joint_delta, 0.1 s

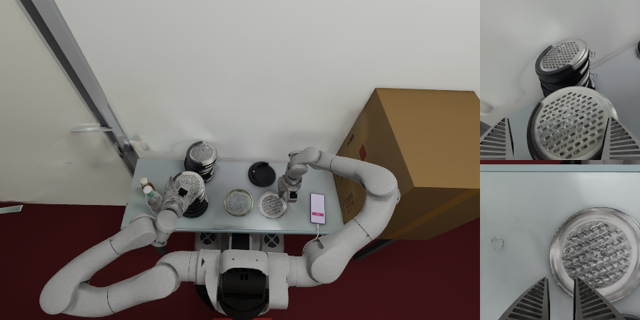R joints 45 -49 -145 -115 -10 34 52, 416 -207 58, 3 -1 -100, -3 100 -1, 31. L joints 160 68 -94 -167 -124 54 56, 368 264 221, 78 1 -62, -30 -87 -38, 119. Camera -152 25 1295, 53 0 -85, 4 -100 3

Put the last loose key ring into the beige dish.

R534378458490424581514501
